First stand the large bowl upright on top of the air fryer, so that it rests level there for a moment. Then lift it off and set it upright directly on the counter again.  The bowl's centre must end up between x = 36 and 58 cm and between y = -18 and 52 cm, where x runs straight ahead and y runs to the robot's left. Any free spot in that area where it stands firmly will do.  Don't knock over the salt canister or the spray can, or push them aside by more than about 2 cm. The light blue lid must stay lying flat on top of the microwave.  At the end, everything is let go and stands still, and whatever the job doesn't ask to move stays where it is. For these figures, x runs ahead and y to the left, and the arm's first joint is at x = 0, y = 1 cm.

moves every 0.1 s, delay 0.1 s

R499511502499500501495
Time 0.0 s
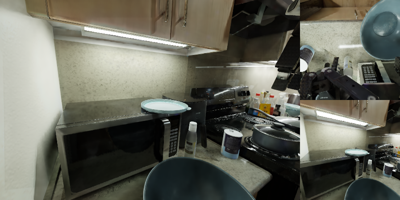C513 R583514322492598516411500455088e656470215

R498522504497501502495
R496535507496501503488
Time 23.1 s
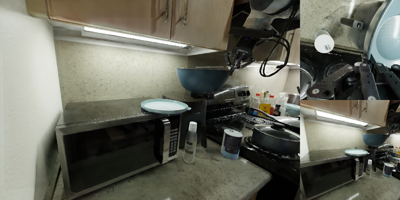C513 R601503398481596520431472567006e631449266

R523503455500488500494
R527503452500485500494
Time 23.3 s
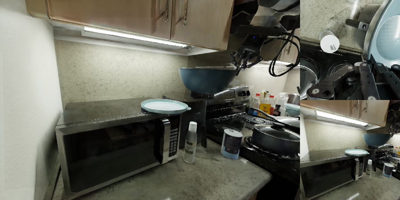C513 R605503393480596519428473564006e632449261

R521502460500488501494
R520502458500488501494
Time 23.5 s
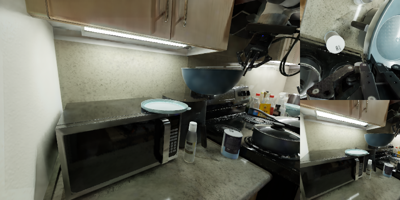C513 R609503388480596517425474560006e634449258

R519503456500487501494
R521504451500485500494
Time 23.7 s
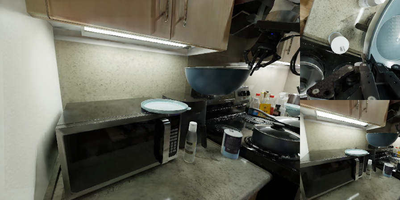C513 R612503384479597515422474557006e635450254

R517505459501488500494
R515510457501487501494
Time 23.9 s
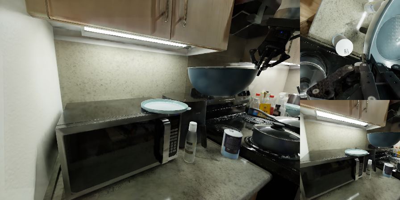C513 R616503378479597513418475552006e636450250

R513515455501485501494
R513519451501484501494
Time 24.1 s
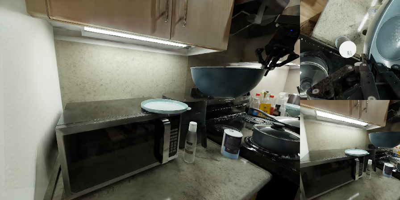C513 R618503373478597512416475548006e637451246

R511528453501480501494
R508535456502477502494
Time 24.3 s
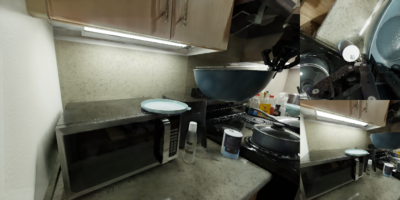C513 R621506368478597509412476541006e638452242

R503533465502480502494
R499537469502480502494
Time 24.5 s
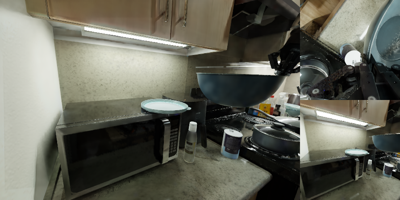C513 R623511363476597507409476532006e640453239

R496540471502479502494
R496539475503480502494
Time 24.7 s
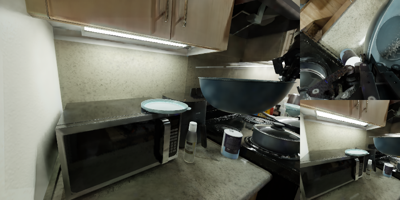C513 R623515359476597503406476524006e641454237

R494543476503481502494
R492545477504481502494
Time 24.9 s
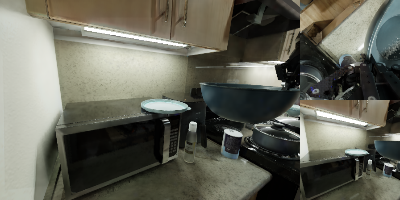C513 R623521356476597500404476516006e642455235

R490548477504481502494
R491537482505485502494
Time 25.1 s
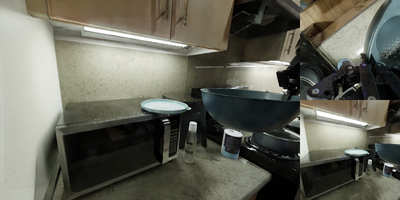C513 R623528353476597498403476508006e643455234

R488537483505487503494
R486539483505487503494
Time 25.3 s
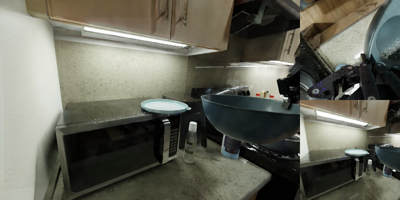C513 R622533351476597497403476502006e644456234

R484544482504486503494
R486536484504488502494
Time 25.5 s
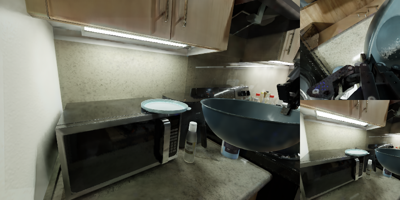C513 R620538349476597496403476497006e644456233

R484537486504489502494
R481539488504490503494
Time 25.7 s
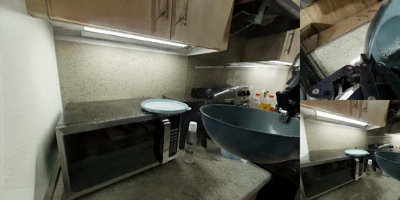C513 R619543347476597494403476492006e645456233

R478544488504490503494
R481536489503492503494
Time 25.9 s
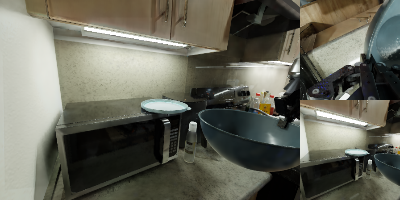C513 R616549346476597494404476488006e646456234

R479537491503493503494
R476539494503493503494
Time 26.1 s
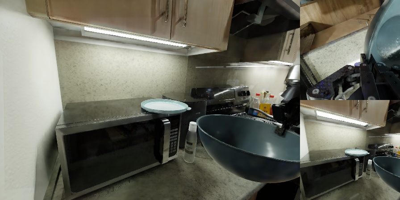C513 R614554345477597494404476485006e646456234

R472543496502493503494
R476536496502495504494
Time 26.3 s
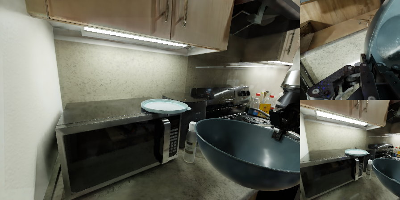C513 R611559344477597494404477482006e646455237

R475538497501496504494
R474539499501497504494
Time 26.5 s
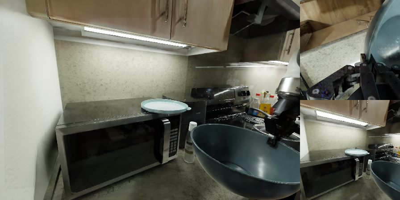C513 R609564344477597493405476481006e646454240

R471543499501498503494
R477534498501498503494
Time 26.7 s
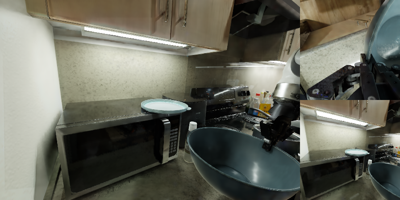C513 R605569344476597493405475480006e645453244

R479534498501498502494
R482532499502499503494
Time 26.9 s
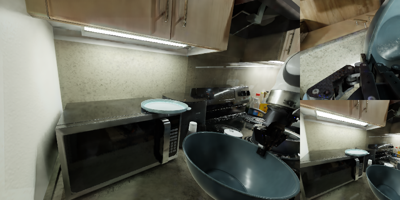C513 R602574345477597493405476480006e644452248

R482531499502499503494
R486526498501499503494
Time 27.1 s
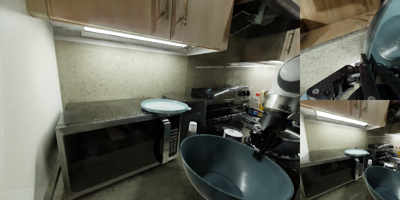C513 R600577345476597493405475480006e643451252

R489524497
R492521498
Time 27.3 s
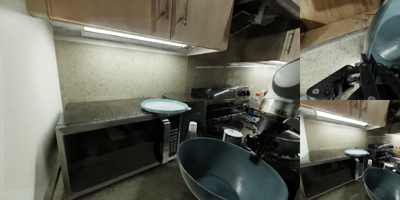C513 R598581345476597493405475480006e641450256

R493519498
R495517497
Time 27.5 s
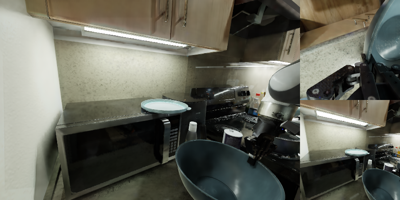C513 R597583346476597493405475480006e640450259

R495515497
R497511497
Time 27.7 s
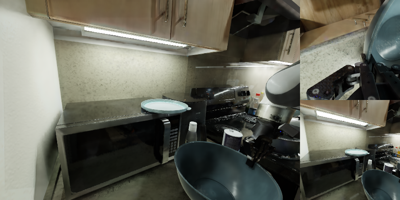C513 R597585346476597493405475480006e639450261

R497511496502499502494
R498511496502499502494
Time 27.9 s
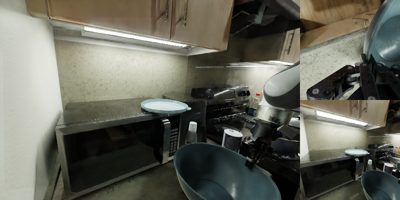C513 R597586346476597493405475480006e638449262

R497511496502499502494
R498510495502499503494
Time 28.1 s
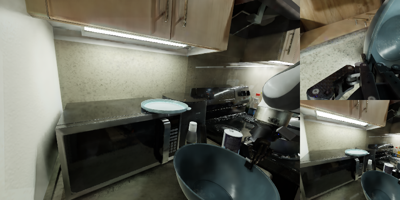C513 R596587346477597493405476479006e637449263

R499507495502500503494
R499505495502500503494
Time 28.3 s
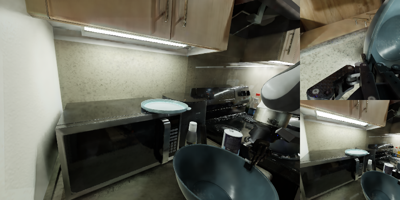C513 R596588346476597493405475479006e637449264

R499504495
R499503494
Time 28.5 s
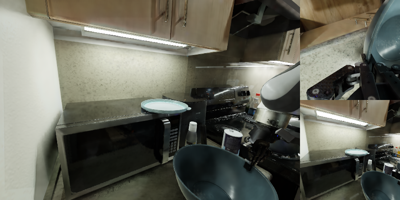C513 R596588346476597493405475480006e637449264

R499503494
R500503494
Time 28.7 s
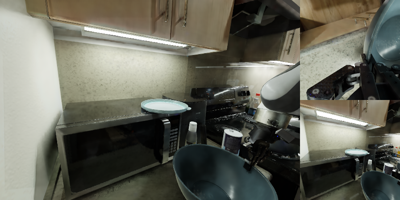C513 R596589346475597494406475479006e637449264

R500501495
R500500496
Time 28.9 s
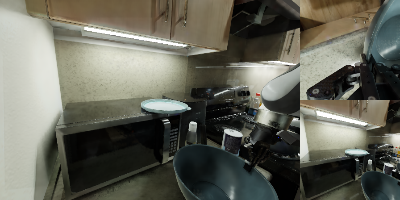C513 R596589346474597494406474479006e637449264

R499500496
R499500496
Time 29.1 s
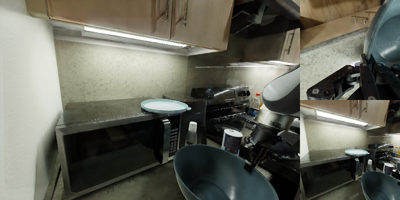C513 R596589345474596495406474479006e638449264

R499500497
R500500499
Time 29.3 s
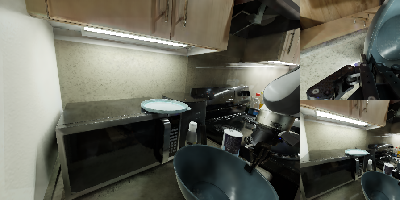C513 R596589345474596495406473479006e638449263

hold
hold
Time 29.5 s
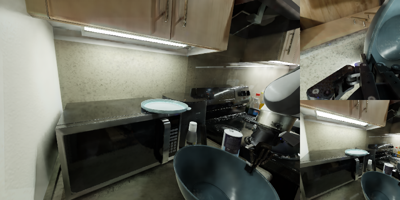C513 R596589344474596495406473479006e638449263

R500499501499500499518
R500499501499500499518
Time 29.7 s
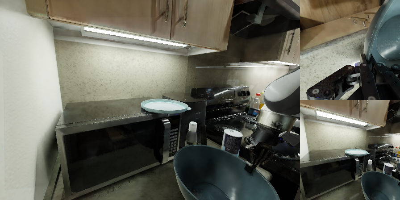C513 R596589345474596495406473479007e638449263

R500499501499500499517
R501500501499500499507
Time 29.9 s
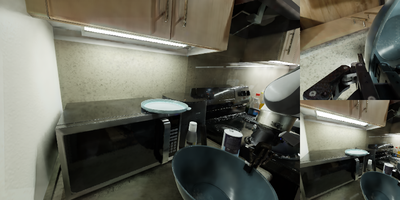C513 R596589345474596495406473479024e638449263

hold
hold
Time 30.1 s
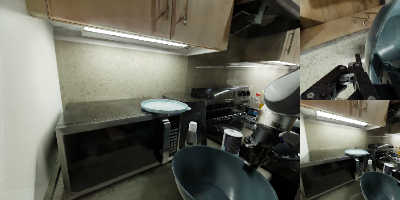C513 R596589345474596495406473479024e638449263

hold
hold
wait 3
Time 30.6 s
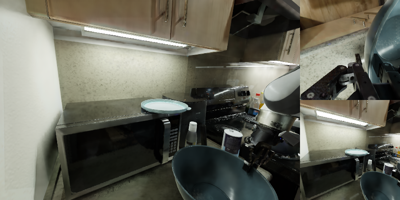C513 R596589345474596494406473478024e638449263

R504493501500500499529
R505485501500500500529
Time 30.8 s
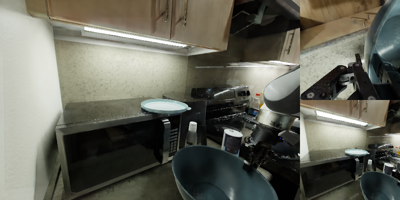C513 R596589345475597494406474478027e638449263

R508472502500500500540
R509459502501501501531
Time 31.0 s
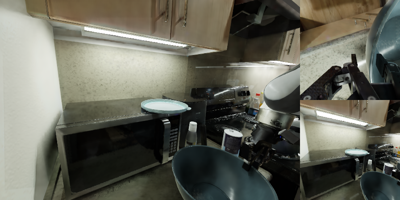C513 R597587345476597493406475478046e639450261

R510452501501501501535
R510450500502501502525
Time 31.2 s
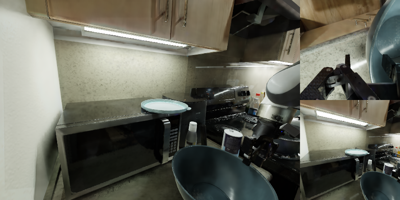C513 R599581346476597492406475479064e640450257

R508458498502501502523
R506466497502500502514
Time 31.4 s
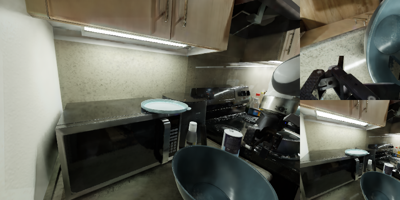C513 R601574347475597493406475479082e643451252

R502479496501500501505
R499489497
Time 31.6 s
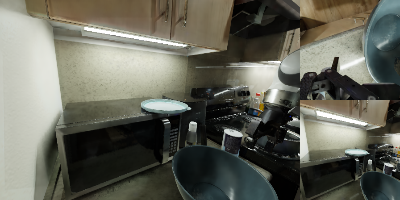C513 R602570347475597494406474479087e644452248

R498496497
R498498498
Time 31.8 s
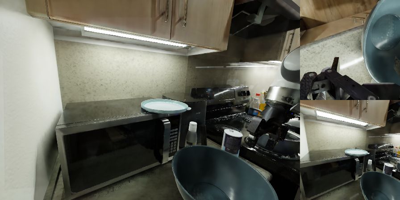C513 R602569346475597494406474479087e644452247

R498499498
R498499498
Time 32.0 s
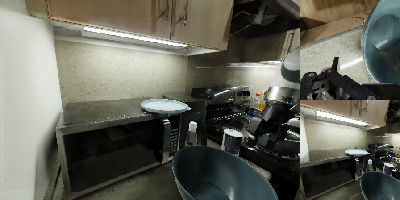C513 R602569346475597494406474479087e644452247

R498499499
R499499499
R499499499
R499499499
R499499498
hold
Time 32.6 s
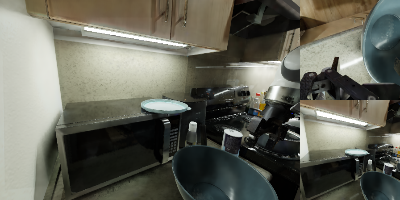C513 R602568346475597494406474479087e644452246

hold
hold
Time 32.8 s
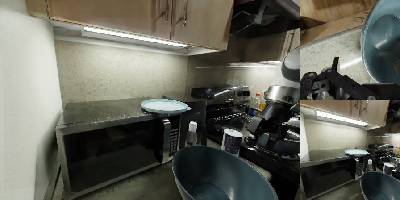C513 R602568346475597494406474479087e645452246

R499502499
R499502499
hold
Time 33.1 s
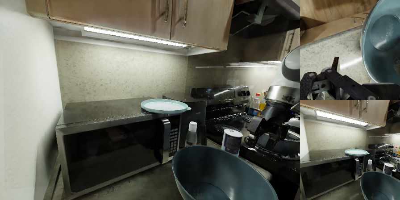C513 R602568346475597494406474479087e645452246

hold
hold
